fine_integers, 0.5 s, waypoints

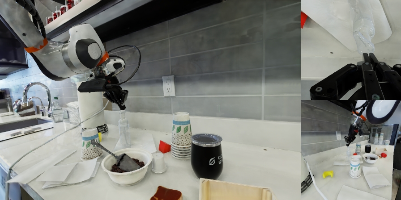R 506 235 191, 49 12 -86, -24 97 0, 2. Camera 136 -324 281, 70 71 -10, 71 -70 -7
50555,23457,19091,-3127,25990,873,241

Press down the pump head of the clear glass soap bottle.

47067,22493,26374,-3181,26038,797,6870
